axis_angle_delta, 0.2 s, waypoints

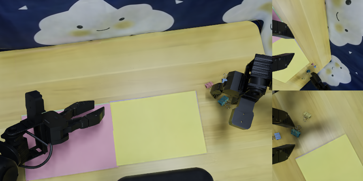R 310 -282 64, -1 1 -100, 45 89 0, 50. L 315 122 128, 35 -74 -57, -57 -65 50, 42. Camera 156 25 1018, 22 -3 -98, -13 -99 0

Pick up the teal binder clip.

right position: 0.5 -0.1 0.1; rotation: 0.01 -0.03 1.00 15.0; gripper: 5.0
left position: 2.2 -0.8 0.9; rotation: -0.32 0.41 0.86 7.7; gripper: 4.7
